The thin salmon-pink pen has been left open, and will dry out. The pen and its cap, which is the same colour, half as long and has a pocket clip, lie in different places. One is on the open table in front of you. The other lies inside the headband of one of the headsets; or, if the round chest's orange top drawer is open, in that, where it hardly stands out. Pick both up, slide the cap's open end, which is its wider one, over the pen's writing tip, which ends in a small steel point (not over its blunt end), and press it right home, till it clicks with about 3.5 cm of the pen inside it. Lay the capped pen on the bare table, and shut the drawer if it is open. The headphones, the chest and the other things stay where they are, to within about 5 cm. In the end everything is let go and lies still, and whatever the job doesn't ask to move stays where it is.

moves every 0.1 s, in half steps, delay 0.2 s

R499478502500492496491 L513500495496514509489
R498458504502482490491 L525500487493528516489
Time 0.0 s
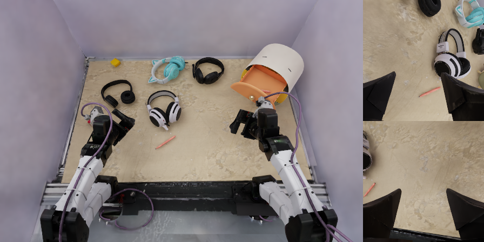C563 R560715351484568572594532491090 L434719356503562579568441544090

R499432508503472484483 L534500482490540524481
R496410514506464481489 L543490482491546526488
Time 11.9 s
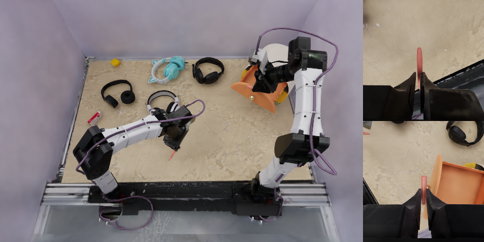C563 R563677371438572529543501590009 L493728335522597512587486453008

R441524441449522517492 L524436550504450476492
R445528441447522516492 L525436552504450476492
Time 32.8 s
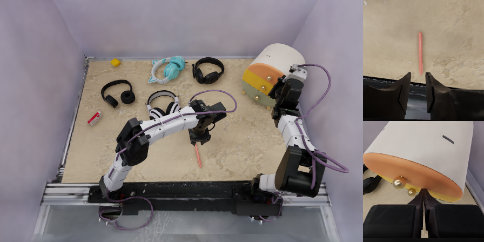C563 R601699396524533591594517469000 L514726340497599516598500518028

R496464518510494493500 L499508502
R496464518510494493500 L500508500
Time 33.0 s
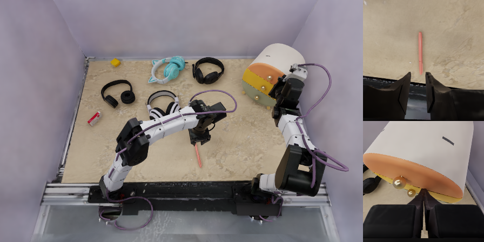C563 R601699396524533591594517469000 L514726340497599516598500518028

R496464518509494495500 L500508500
R497466516509494495500 L499508502
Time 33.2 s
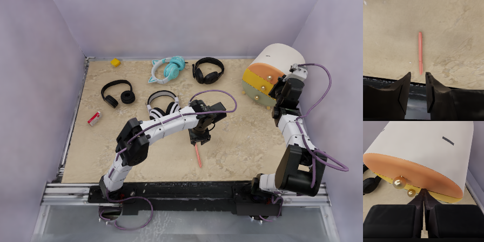C563 R601699396524533591594517470000 L514726340497599516598500518028

R499474513508496497500 L497508501
R497486507 L497508501
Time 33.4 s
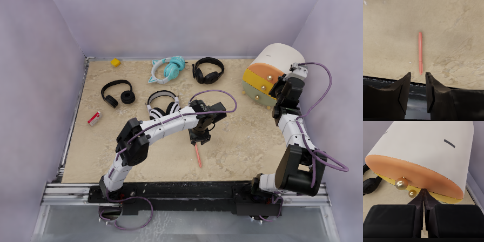C563 R601696397523531592594517471000 L514726340497599516598500519028

R499498502 L500506500
L500506500
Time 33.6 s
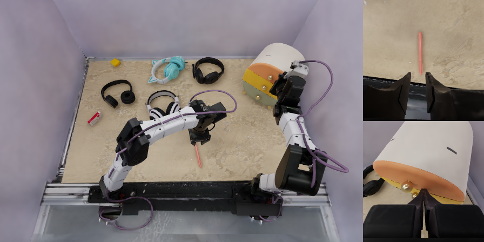C563 R601695398522529593595516472000 L514726340497599516598500519028

L500504500
hold
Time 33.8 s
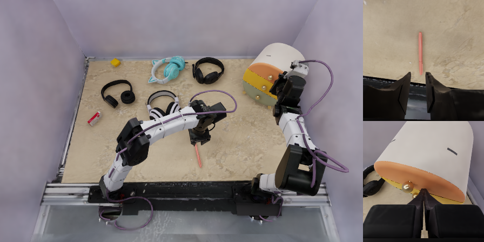C563 R601695398522529593595516473000 L514726340496599516598501519028

hold
hold
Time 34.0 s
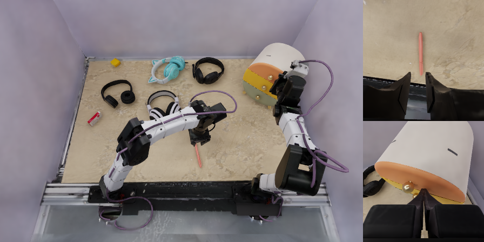C563 R601694398522528593595516473000 L514727340496599515598501519028

R487502481
R476502465
R475502463
R472506450
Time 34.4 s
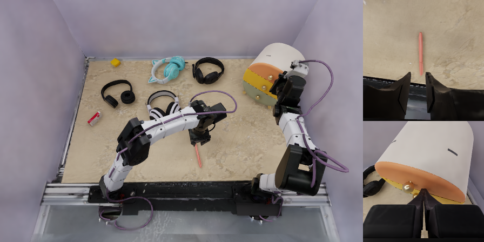C563 R600694398522528594595516473000 L514727340496599515598501519028

R475514452495502502500
R478526451490502502500
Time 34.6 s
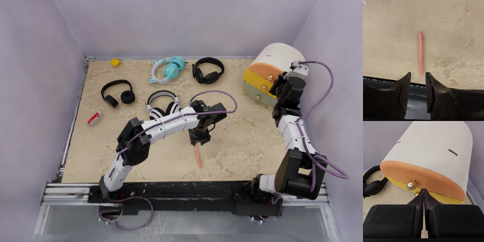C563 R599692396521525594595516474000 L514727340496599515598501519028

R481530454489504504500
R484536458487504505500
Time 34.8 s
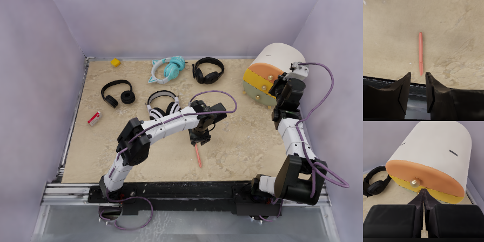C563 R597689394521522595595516475000 L514727340496599515598501519028

R485542459485504504500
R485546459484502506500
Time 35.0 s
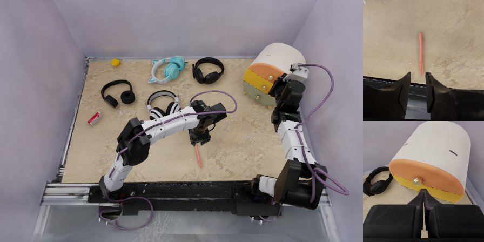C563 R596688393521521595596516475000 L514727340496599515598501519028

R484546458482502505500
R483546460484502506500
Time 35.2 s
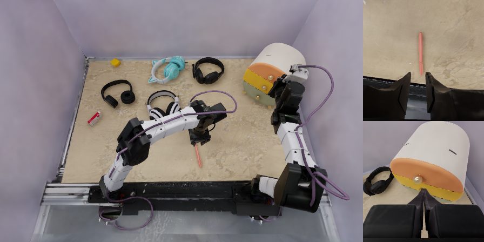C563 R596688391522521595595516475000 L514727340496599515598501519028

R486544468484502506500
R489548471484502506500
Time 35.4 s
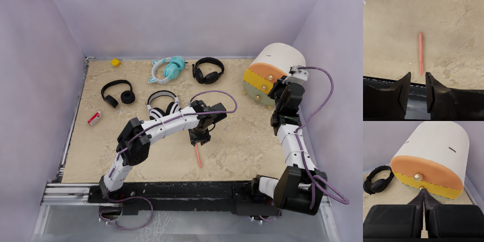C563 R595687390522521595596516475000 L514727340496599515598501519028

R493550475482504505500
R493550477482502505500
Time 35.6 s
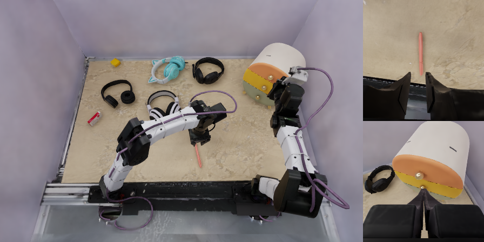C563 R595687389521521596596516475000 L514727340496599515598501519028

R493548477484502506500
R493546477484502506500
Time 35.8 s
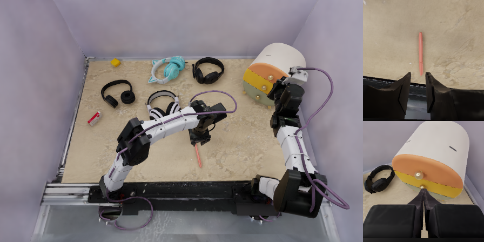C563 R595687389522521595596516475000 L514727340496599515598501519028

R494540480487502505500
R495526487489502504500
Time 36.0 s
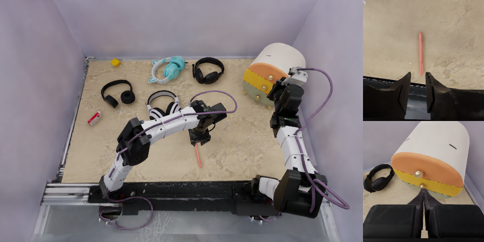C563 R594689388522523595595515475000 L514727340496599515598501519028

R499512493
R499504497
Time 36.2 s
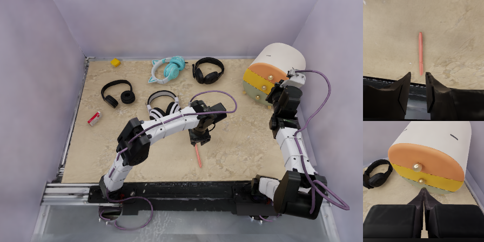C563 R594693386522527594595515474000 L514727340496599515598501519028

hold
R499496502
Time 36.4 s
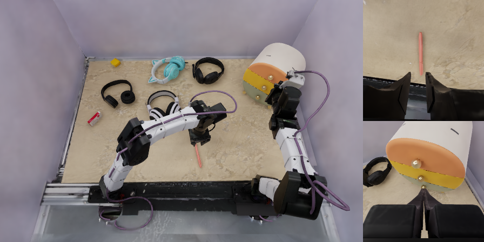C563 R594694386522529593595516473000 L514727340496599515598501519028

R499494502
R501496503
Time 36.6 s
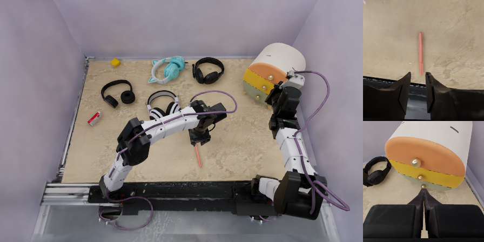C563 R594694385522529593595516472000 L514727340496599515598501519028

R501496503
R501496503
R501496503
R501496503
R499496502
R501496503503500499530
R501496503503500499530
R499496502503500499526
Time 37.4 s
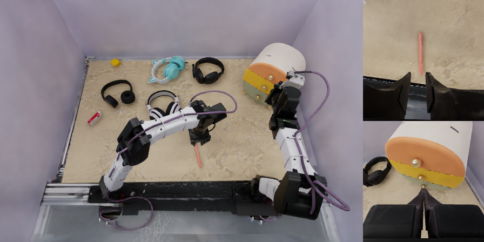C563 R594694385522529593595516472004 L514727340496599515598501519028

hold
hold
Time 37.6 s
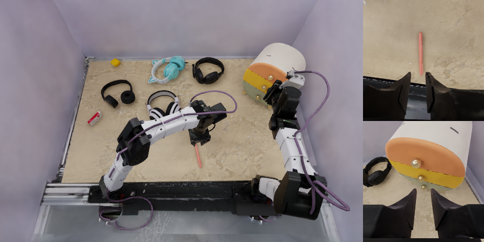C563 R594693386522528593595516473030 L514727340496599515598501519028

hold
hold
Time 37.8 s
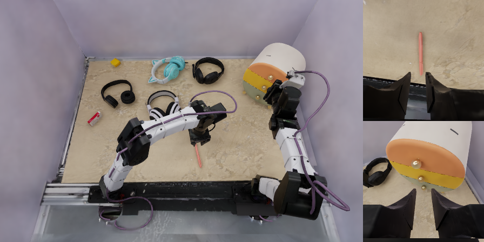C563 R594693386522528593595516473030 L514727340496599515598501519028

hold
hold
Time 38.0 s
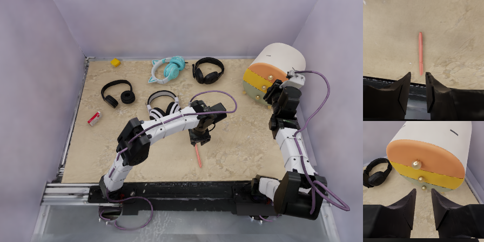C563 R594693386522528593595516473030 L514727340496599515598501519028

hold
hold
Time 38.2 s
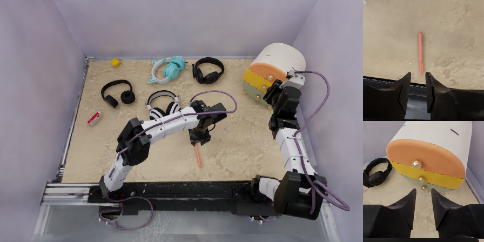C563 R594693386522528593595516473030 L514727340496599515598501519028

hold
hold
